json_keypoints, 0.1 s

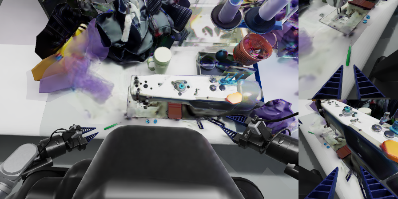R 237 -322 233, 52 67 -53, 79 -62 0, 49. L 195 257 81, 46 -66 -59, -82 -57 0, 25. Camera 120 -15 865, 30 1 -95, 4 -100 0
{"right": {"points": [174.7, -402.3, 296.3, 210.4, -301.1, 232.7, 264.6, -343.7, 232.6]}, "left": {"points": [139.7, 337.0, 151.8, 176.7, 244.6, 81.2, 213.6, 270.2, 81.3]}}

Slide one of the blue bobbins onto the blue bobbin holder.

{"right": {"points": [176.1, -382.0, 282.3, 209.2, -279.3, 219.8, 263.9, -319.8, 219.3]}, "left": {"points": [139.9, 336.9, 151.7, 176.2, 244.0, 81.1, 214.3, 270.5, 81.2]}}
